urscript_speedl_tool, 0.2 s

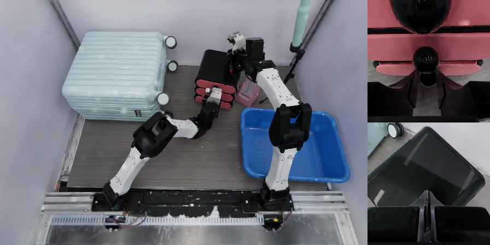R 182 748 724, -44 50 74, 86 2 50, 0. L 123 911 632, 27 25 93, 96 2 -29, 31. Camera 956, -2 87 50, 100 2 0

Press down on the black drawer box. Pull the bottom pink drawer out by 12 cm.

speedl(in_tool([0.000, 0.000, 0.000, 0.00, 0.00, 0.00]), a=5) # right
rq_move(255) # right
speedl(in_tool([-0.049, -0.012, -0.201, 0.00, 0.01, -0.04]), a=5) # left
rq_move(200) # left
